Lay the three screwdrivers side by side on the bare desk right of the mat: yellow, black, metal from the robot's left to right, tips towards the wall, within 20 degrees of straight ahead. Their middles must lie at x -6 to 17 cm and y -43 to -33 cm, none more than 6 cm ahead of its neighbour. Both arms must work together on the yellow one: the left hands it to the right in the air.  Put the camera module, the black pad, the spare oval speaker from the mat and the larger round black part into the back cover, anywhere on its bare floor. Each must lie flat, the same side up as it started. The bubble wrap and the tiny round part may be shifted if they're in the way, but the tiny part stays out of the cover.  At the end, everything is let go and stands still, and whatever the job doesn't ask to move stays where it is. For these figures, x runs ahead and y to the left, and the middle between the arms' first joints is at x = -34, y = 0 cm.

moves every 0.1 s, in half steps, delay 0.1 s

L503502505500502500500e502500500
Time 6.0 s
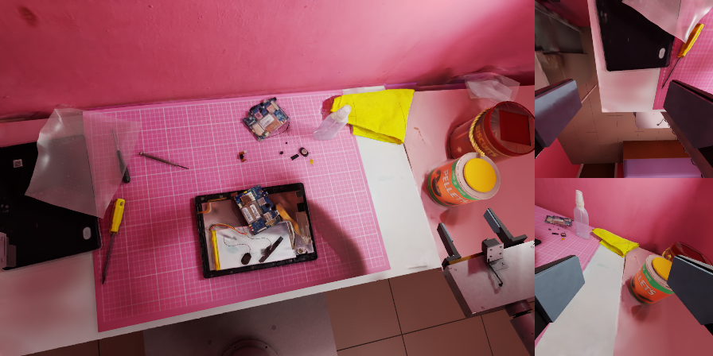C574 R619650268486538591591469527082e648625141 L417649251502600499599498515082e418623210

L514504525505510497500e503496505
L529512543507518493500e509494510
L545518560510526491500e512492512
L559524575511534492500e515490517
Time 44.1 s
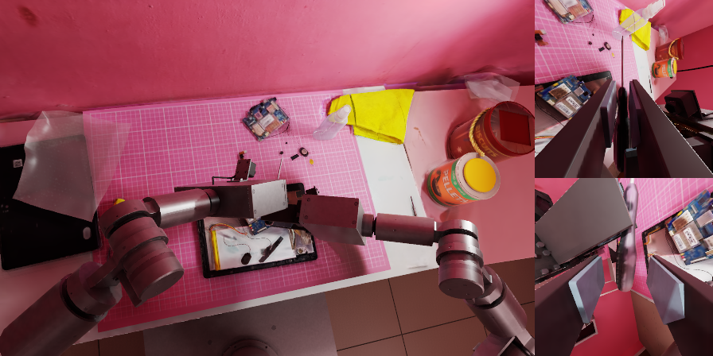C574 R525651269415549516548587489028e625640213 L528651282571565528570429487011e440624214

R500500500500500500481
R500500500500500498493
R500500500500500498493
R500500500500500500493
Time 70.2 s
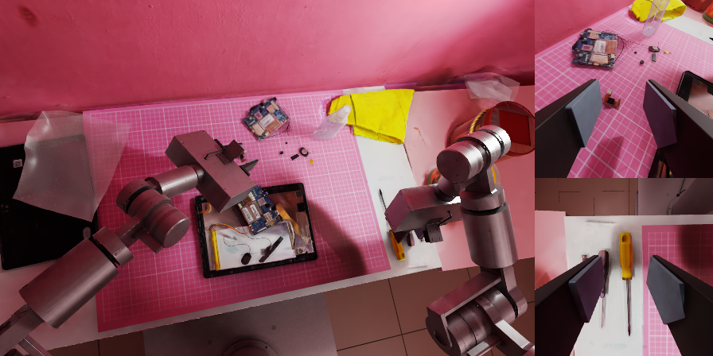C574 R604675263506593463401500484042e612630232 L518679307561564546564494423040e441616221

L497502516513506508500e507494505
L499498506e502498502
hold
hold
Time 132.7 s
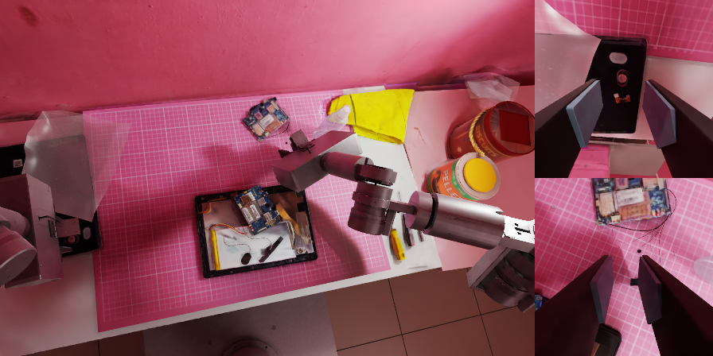C574 R542682309475588540585501552024e617611252 L434675262500600499525499403040e408621208

R500504500e498512489
R500504498e498514489
R498506498
R500506500
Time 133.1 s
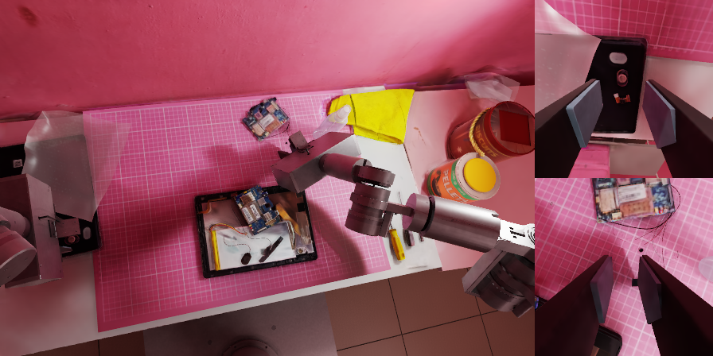C574 R542683309475588540585500553024e616612250 L434675262500600499525499403040e408621208

R500506500
R498506498
R498506498
hold
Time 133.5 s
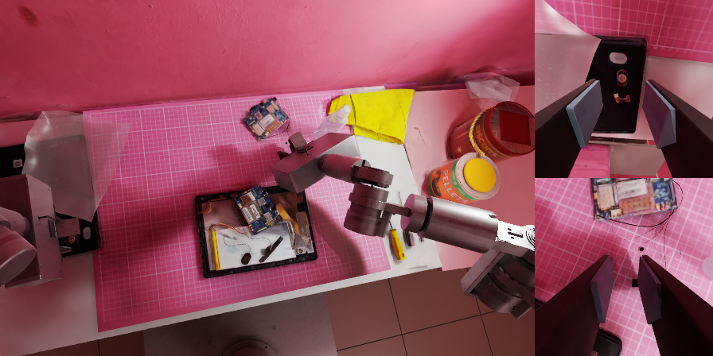C574 R542684309475588540585501553024e616613250 L434675262500600499525499403040e408621208

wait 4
R500502500
R500506498
R500508498
R500508500
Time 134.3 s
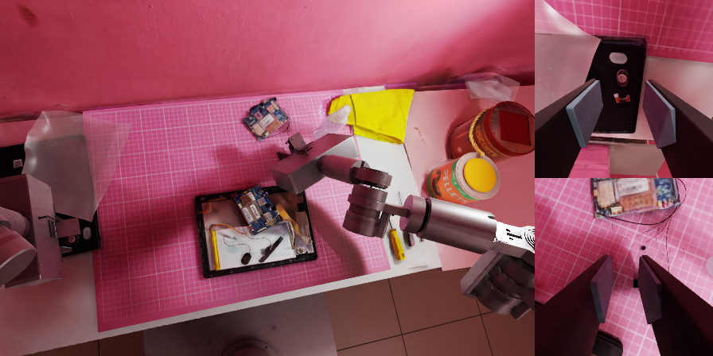C574 R542685308475588540585500553024e614612250 L434675262500600499525499403040e408621208

R499502494491506494500
R500498486482512489500
R499496484478512488500
R497498483480512489500
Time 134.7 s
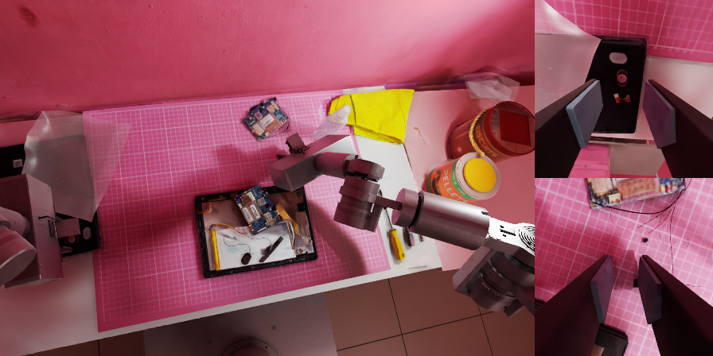C574 R542686306483594531588500547024e609610251 L434675262500600499525499403040e408621208

R498500489489508494500
R496500489488506496500
R500502488485508493500
R498500488485508493500
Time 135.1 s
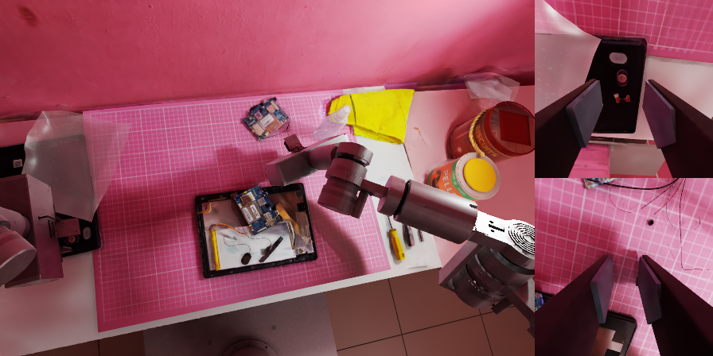C574 R542686303490597521591500541023e601606251 L434675262500600499525499403040e408621208

R499496494492504497500
R498490500
R504494503500500500514
R508498503500500500514
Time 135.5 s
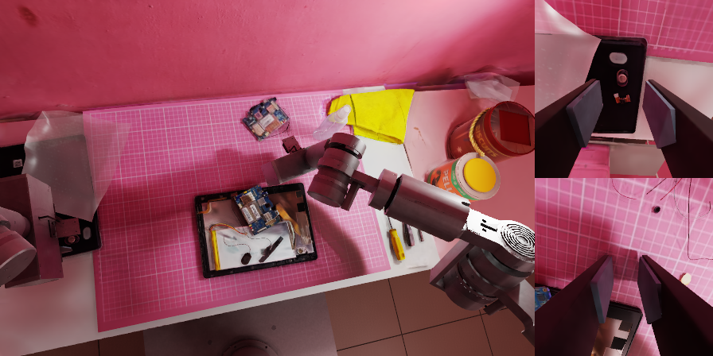C574 R542686302492598517592501540031e597604251 L434675262500600499525499403040e408621208

R508500503500500500505
R506500503
R506500503
R506500503
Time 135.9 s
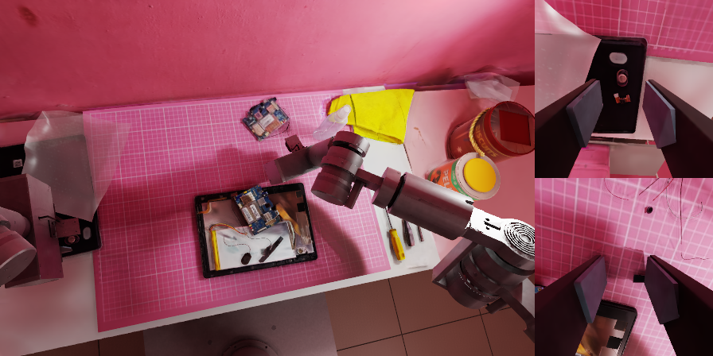C574 R543686302492598517592501540037e599604251 L434675262500600499525499403040e408621208

R506500503
R506500503
R506500503
R504500503
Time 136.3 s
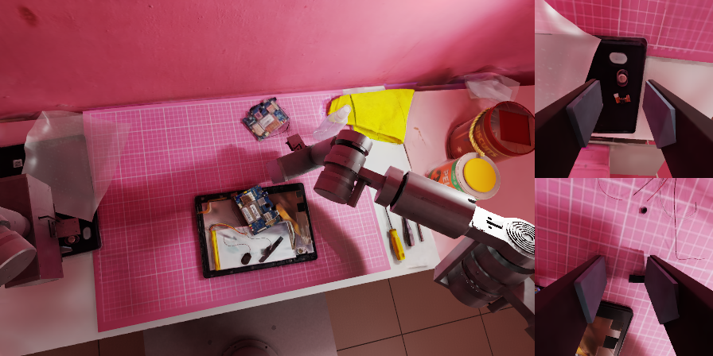C574 R545686303492598517592501540037e599604252 L434675262500600499525499403040e408621208

R504500503
R506500503
R506500503
R506500503
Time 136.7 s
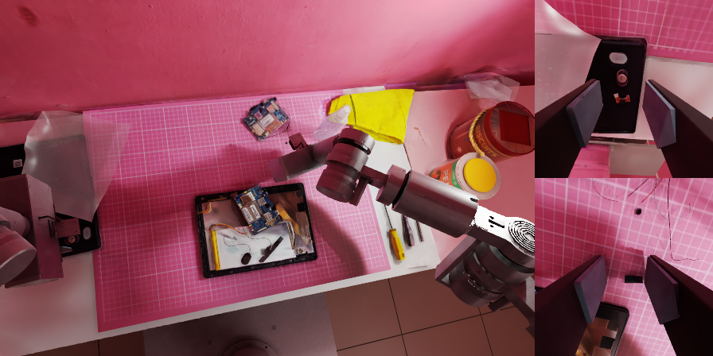C574 R546686303492598517592501540037e600604252 L434675262500600499525499403040e408621208

R506500503
hold
hold
hold
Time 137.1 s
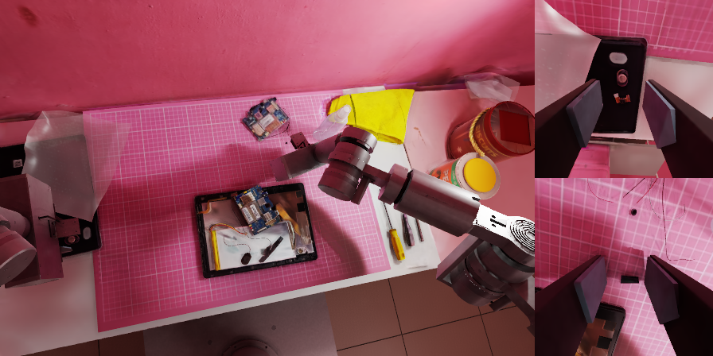C574 R546686304492598518592500540037e601604252 L434675262500600499525499403040e408621208

hold
R502504500
R504506501
R506506501
R506508501
R502506500
R500504498
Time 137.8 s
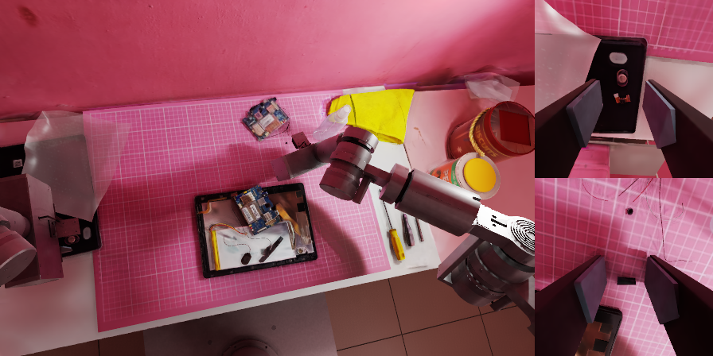C574 R547687304492598518592501540037e601605252 L434675262500600499525499403040e408621208

R500504498
R500504500
R498502500498500500479
R498500500498500500479
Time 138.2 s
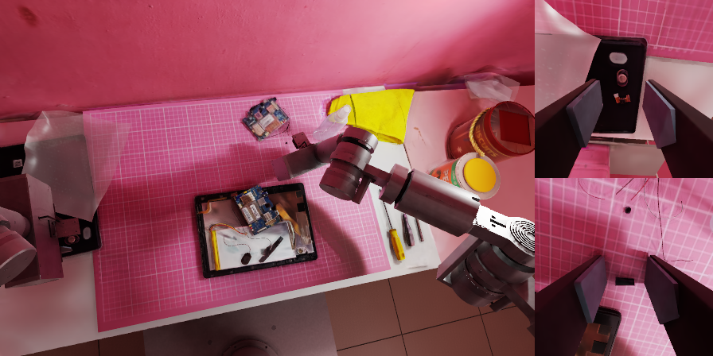C574 R548687305492598517592500540027e601605252 L434675262500600499525499403040e408621208

R498500500500500500489
hold
hold
hold
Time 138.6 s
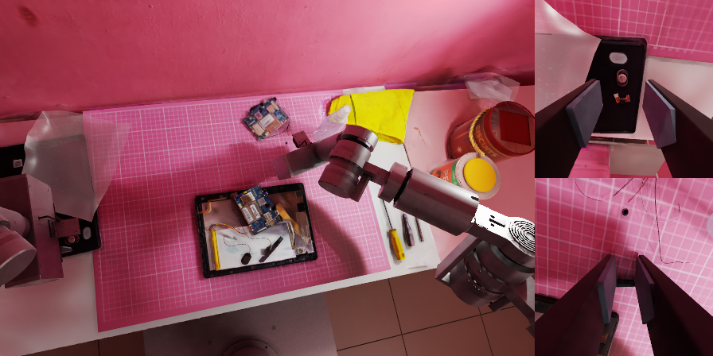C574 R548687305493598517592500540018e600604252 L434675262500600499525499403040e408621208

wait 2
R500498502
R500494502
R500492502
R499490504
R496484501
R490476498
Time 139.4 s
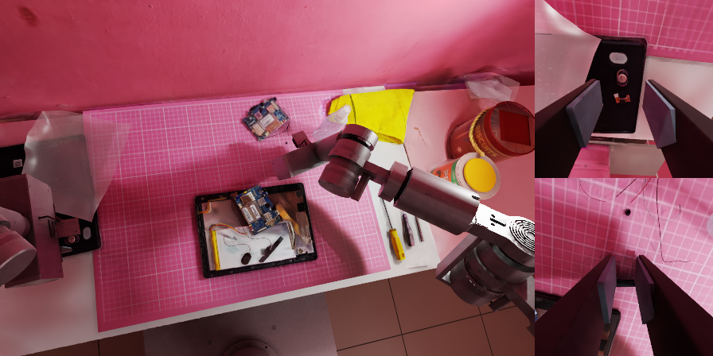C574 R547685305492598517592500540018e600604252 L434675262500600499525499403040e408621208

R492482499
R492484499
R490478498
R492482499
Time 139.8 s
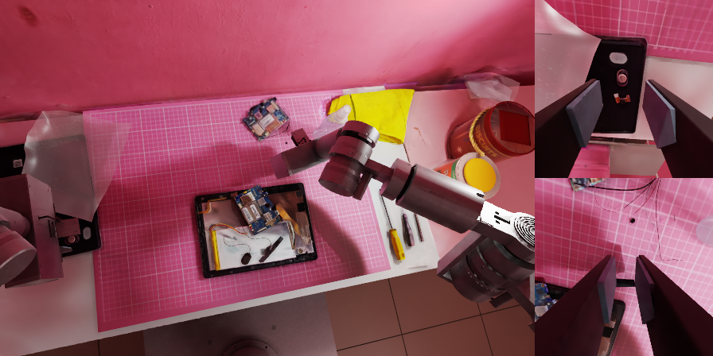C574 R546681304493598517592500540018e600602253 L434675262500600499525499403040e408621208

R492482499e498502498
R490478498e496502497
R490484498
R496494499
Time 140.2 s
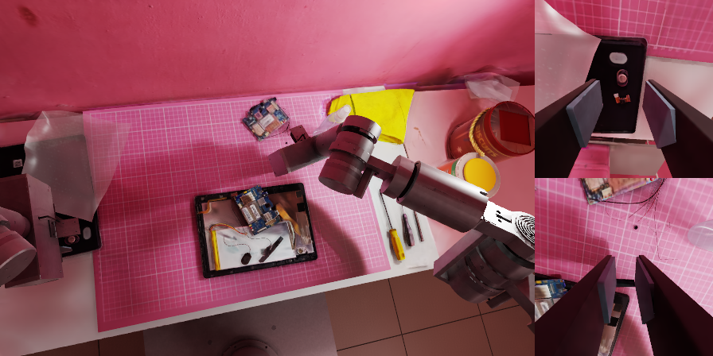C574 R544677304492598517592500540018e599602253 L434675262500600499525499403040e408621208

hold
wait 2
R491500503504498501500e502502500
R466498507513490504500e498502498
R432494507523478510500e493504495
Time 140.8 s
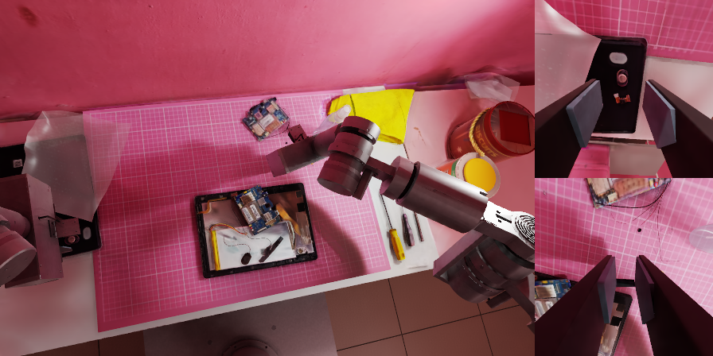C574 R540676305490597521590500543018e598601253 L434675262500600499525499403040e408621208

R399492496528466513500e485504491
R376492476530458515500e479502491
R355494446529448521500e476502488
R349498410525442522500e478506486
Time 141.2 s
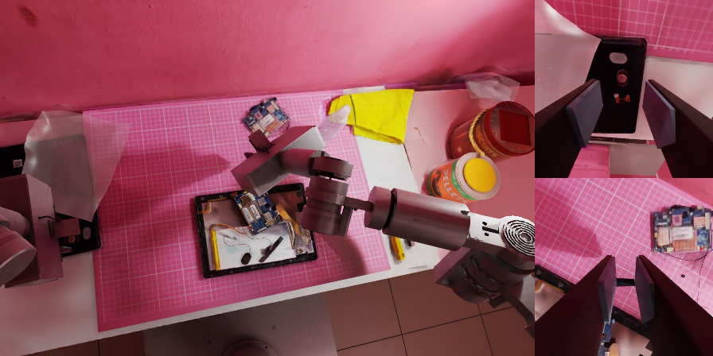C574 R514674300468588536573498569018e595602251 L434675262500600499525499403040e408621208

R356504375519440521500e474506484
R373512349513438520500e476506484
R403518340507442517500e480506487
R432518349502452514500e484506489
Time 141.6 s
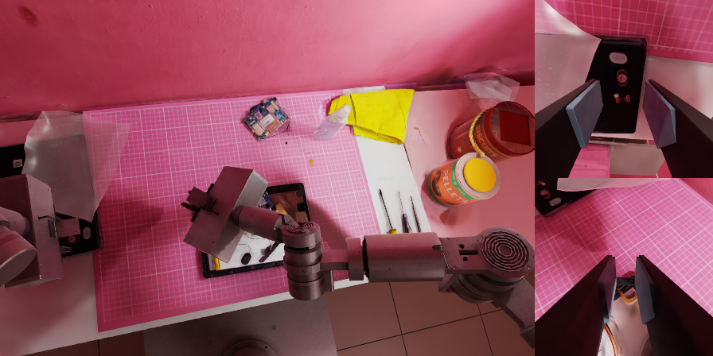C574 R486676270441577524536498593018e590603248 L434675262500600499525499403040e408621208

R459516378498462510500e487504490
R482512424499478504500e493502495
R494506473500492502500e496502497
R499500496
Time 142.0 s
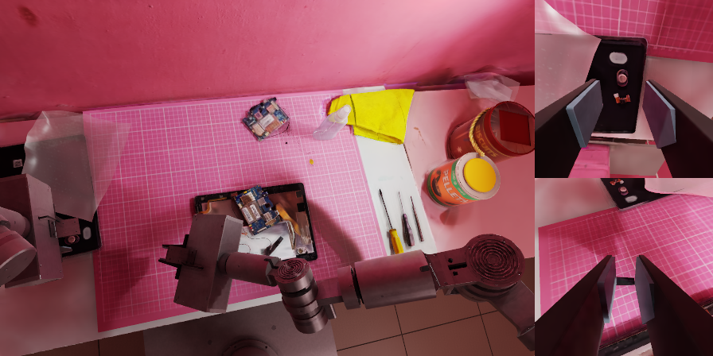C574 R480678253434574512518500598018e589604247 L434675262500600499525499403040e408621208

hold
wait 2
R500514500
R500524498
R500522498
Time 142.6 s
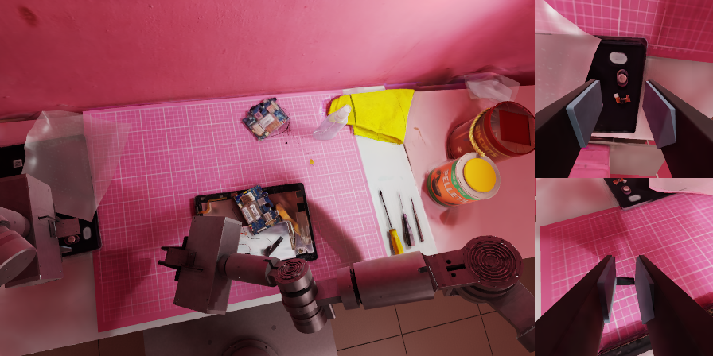C574 R480680253434574512518501598018e588605246 L434675262500600499525499403040e408621208

R500516498
R500516498
R500512500e500518486
R500508500e502518486
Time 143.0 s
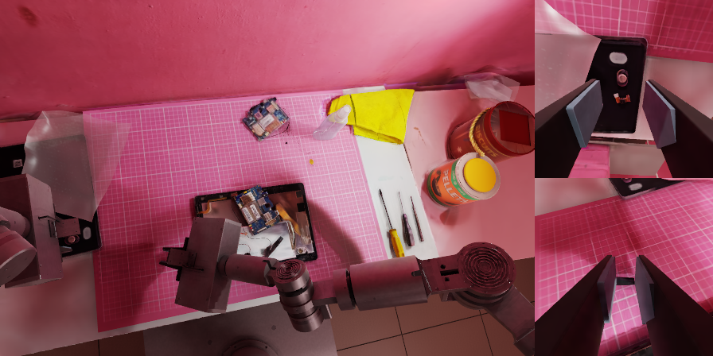C574 R480684253434574512517500599018e588607244 L434675262500600499525499403040e408621208

R500504498498500500508
R500502498500500498508
hold
hold
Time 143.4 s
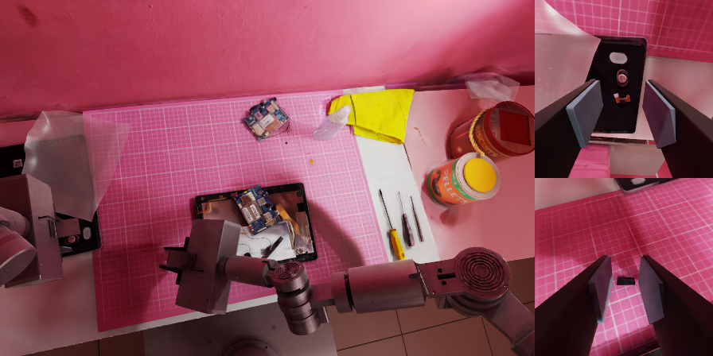C574 R480684252434574511517500598025e588609243 L434675262500600499525499403040e408621208

hold
hold
R500494502
R499490504
R501488504
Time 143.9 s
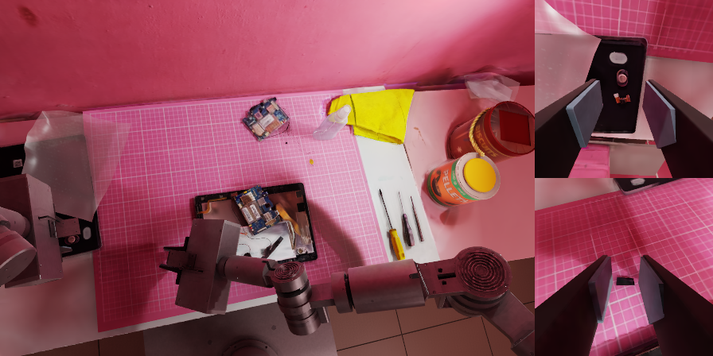C574 R480684252434574511517500598025e588608243 L434675262500600499525499403040e408621208

R501488504
R499480504500502502540e508504501
R500474502500502502540e510504502
R500484498500500500530
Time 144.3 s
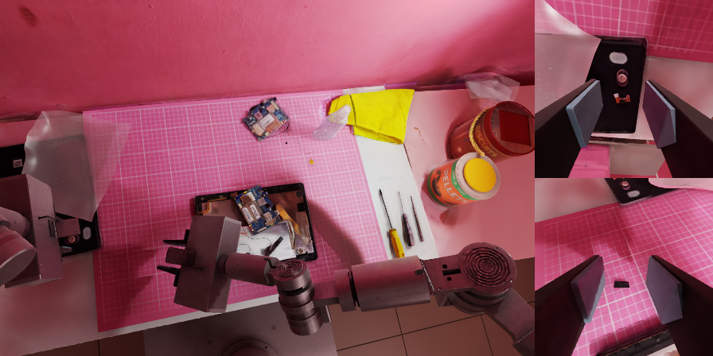C574 R480679253434574512518500598059e589607245 L434675262500600499525499403040e408621208

R500484500500500500510
R500476502
R500482502
R500482500e504506499
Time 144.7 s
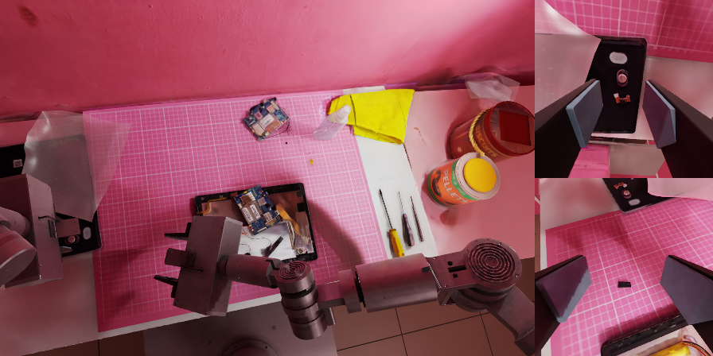C574 R480676253434574512518500598069e590607246 L434675262500600499525499403040e408621208

R502476500e506506499
R500484498
R500496500
hold
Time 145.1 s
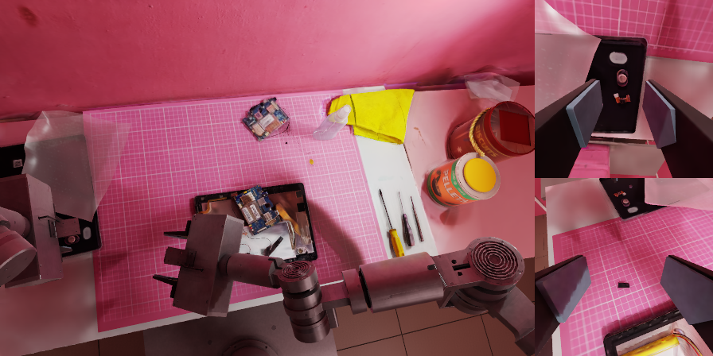C574 R480672253434574512518500598069e591607246 L434675262500600499525499403040e408621208

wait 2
R510502504500500498500e506498503
R537508512497506493500e524502512
R575516525492512489500e552508519
R608516532490516486500e577512525
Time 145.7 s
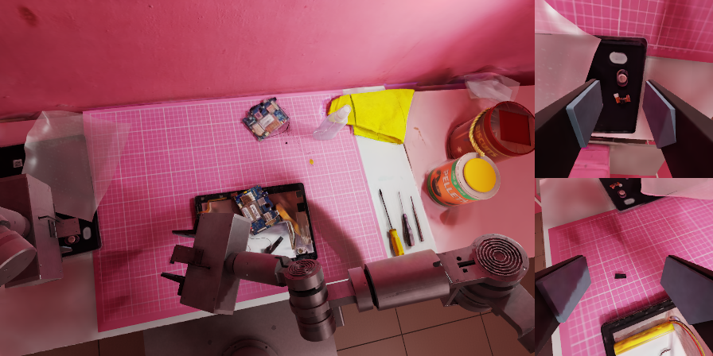C574 R489674255438577513523502597069e598608248 L434675262500600499525499403040e408621208

R632512538491520482500e595512524
R650506539491522482500e606510522
R656494536491524482500e613506515
R657486534495522483500e610502508
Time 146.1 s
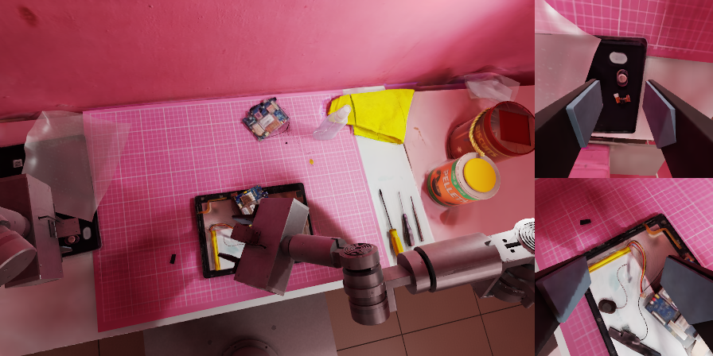C574 R519675263451586516538504592069e617609252 L434675262500600499525499403040e408621208

R646480526498520486500e605498501
R628478521498518488500e590496497
R597480514500512490500e568496493
R560488508501508494500e539496494
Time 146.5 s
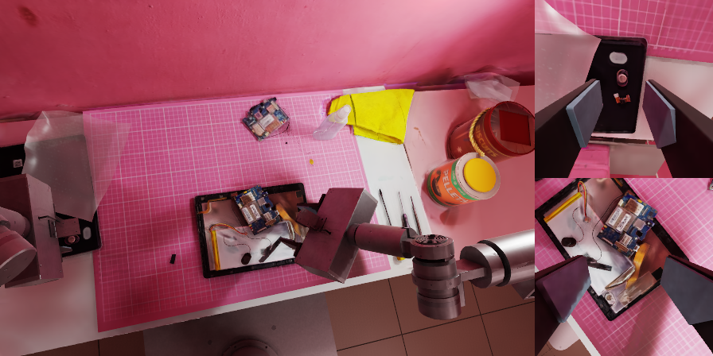C574 R546671268462590521550501587069e635609253 L434675262500600499525499403040e408621208

R522496502e516498499
R504500501
hold
hold
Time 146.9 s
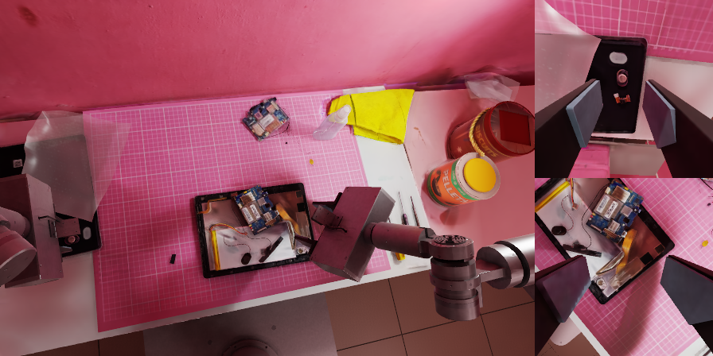C574 R549670268463591521551500586069e639609252 L434675262500600499525499403040e411622209

hold
L529510497500508500500e518506503
L602530484496528499500e563520510
L680542467494550499500e615530515
L718532457498560498500e640528511
L703512459502556498500e633516506
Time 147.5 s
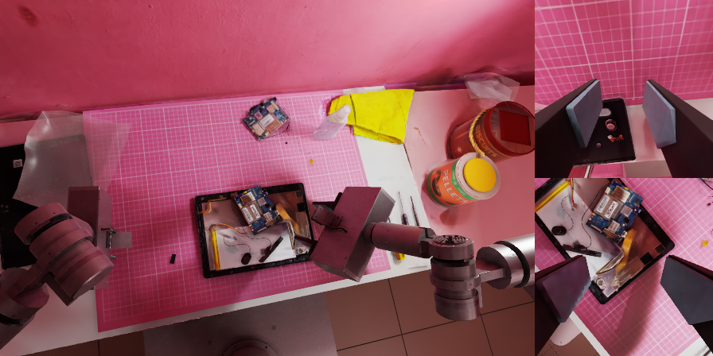C574 R549670268463591521551500586069e639609252 L459681257499600497500497400040e423625210

L636500472504536499500e591506501
L555498487502514498500e535502498
L509500495
hold
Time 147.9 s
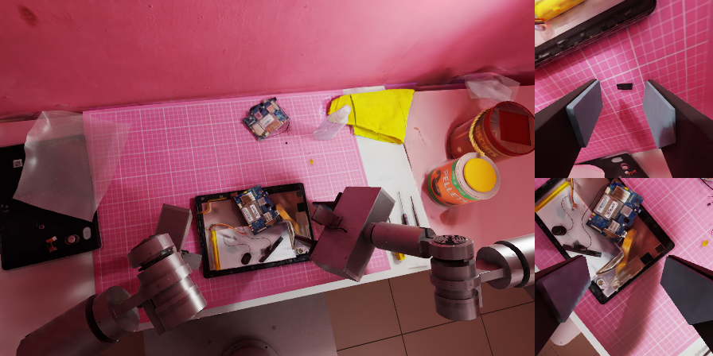C574 R549670268463591521551500586069e639609252 L483682253500600500478500402040e439627211

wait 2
L498512500
L496524499
L496524497
L498518498e513512484
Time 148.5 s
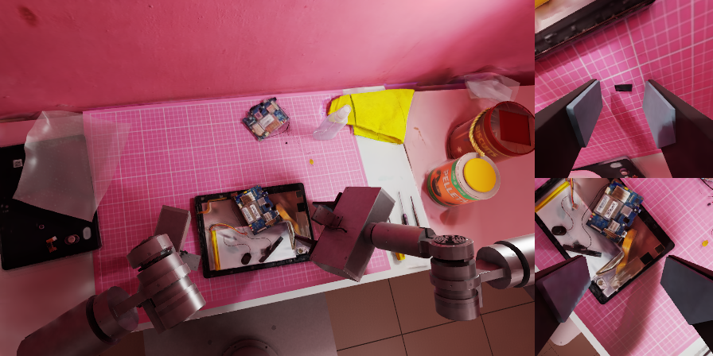C574 R549670268463591521551500586069e639609252 L482685252500600500478500402040e439628210

L500516500e517512483
L504510499
L500506498
hold
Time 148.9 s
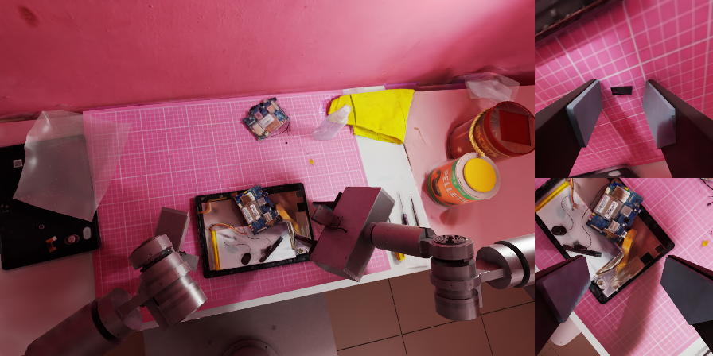C574 R549670268463591521551500586069e639609252 L482687252499600500478499402040e441629208

L500504500
L500504500500500500476
L500502500500500500476
L500500500500500500489e507504495
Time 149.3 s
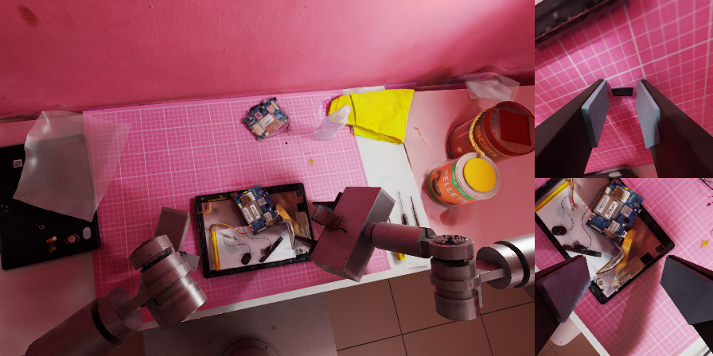C574 R549670268463591521551500586069e639609252 L482688252499600500478500402019e441630207

hold
hold
hold
L500496500
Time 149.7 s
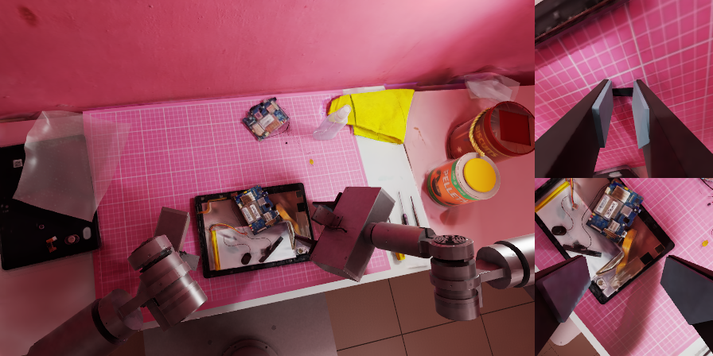C574 R549670268463591521551500586069e639609252 L482688252500600500478500402018e441630207

L502494498
L502492500
L502492500
L496484499
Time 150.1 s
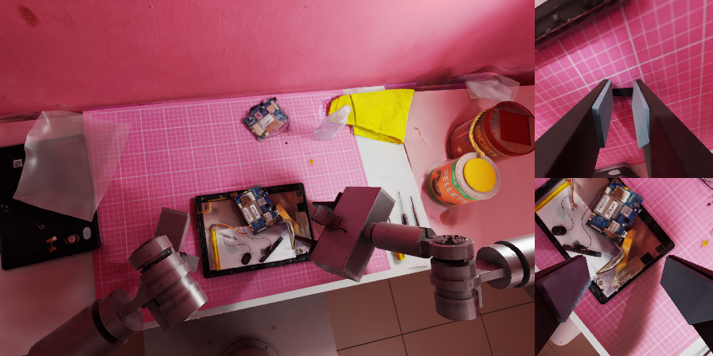C574 R549670268463591521551500586069e639609252 L482687252499600500478499403018e441630207

L492476499
L494484501
L494484501
L490478500
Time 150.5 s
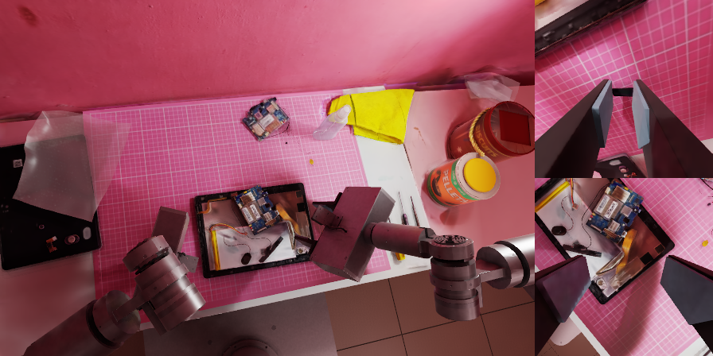C574 R549670268463591521551500586069e639609252 L481682252500600499477499403018e441629208

L492484501
L492482501
L490476498
L494484499
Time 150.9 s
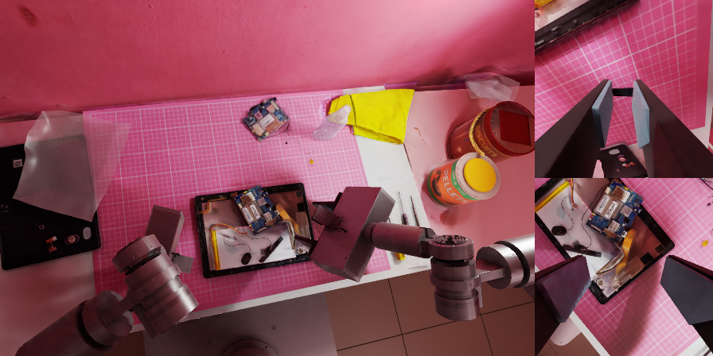C574 R549670268463591521551500586069e639609252 L479678251500600500477499403018e440629208

L498494502
hold
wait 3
L494502501e496500499
L479508503500508500500e482500501
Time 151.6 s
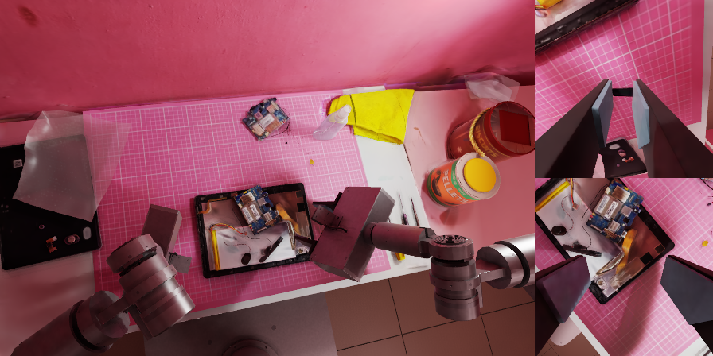C574 R549670268463591521551500586069e639609252 L478677252500600500478500403018e438629209

L459516505498518502500e461498502
L438520508498524502500e445496503
L421520511498528502500e429492500
L407520513498532502500e417488499
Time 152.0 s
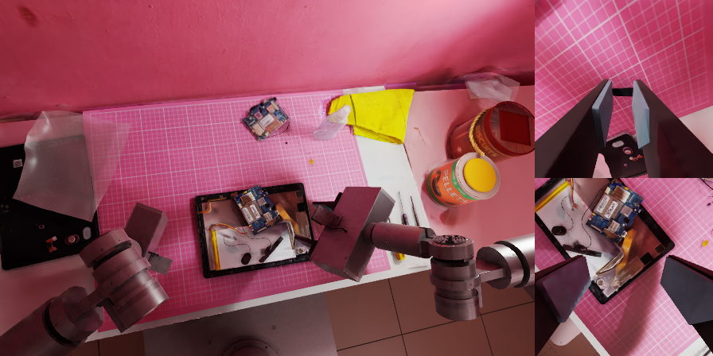C574 R549670268463591521551500586069e639609252 L466681253499600498460497408018e428628208

L396516513498536500500e410482495
L389510512498538500500e406476493
L385502511500536500500e404468490
L387496510502534500500e407464487
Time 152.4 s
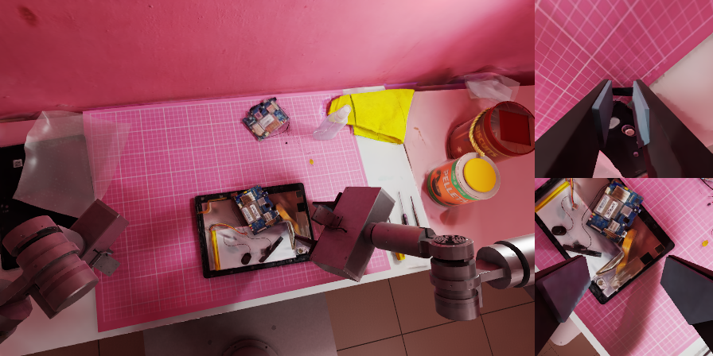C574 R549670268463591521551500586069e639609252 L444684255499600497436497423018e409623207

L391490508502532500500e413460484
L399484508502530500500e424458483
L412480508504526501500e434460483
L426482504504522501500e446466483
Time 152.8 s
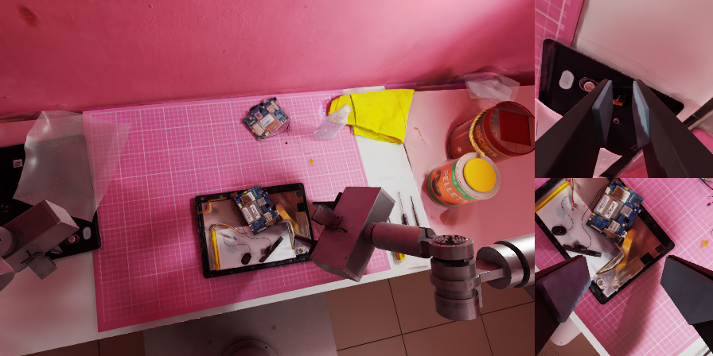C574 R549670268463591521551500586069e639609252 L423681257500600499420499440018e393616204

L445484503502516500500e462474488
L469490503502508500500e479484494
L488496502e492494497
hold
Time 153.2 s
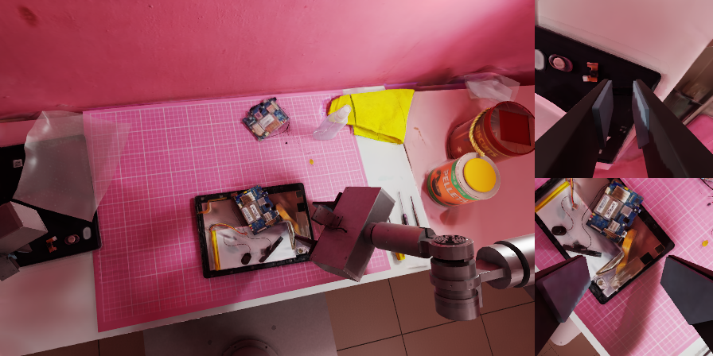C574 R549670268463591521551500586069e639609252 L416679257499600500415500447018e387611202

hold
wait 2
L502512498
L502524498
L502528498
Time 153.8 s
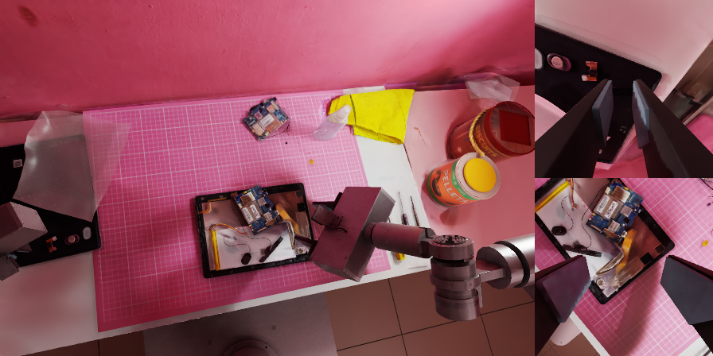C574 R549670268463591521551500586069e639609252 L416680257499600501416500446018e387612201

L502524500
L500520500
L500518498
L500514498
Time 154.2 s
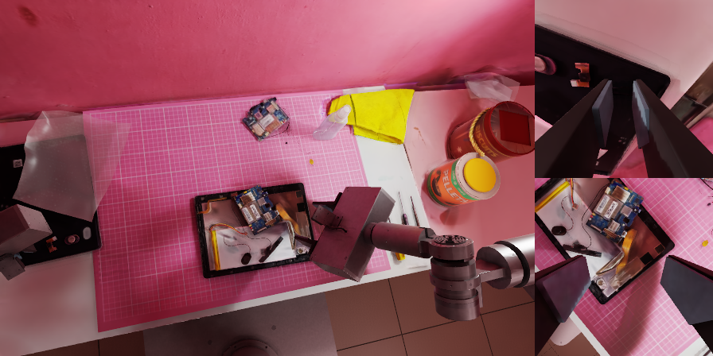C574 R549670268463591521551500586069e639609252 L416685257499600500416500446018e388613201

L500508500
L500504500498500500508
L500502500500500500508
hold
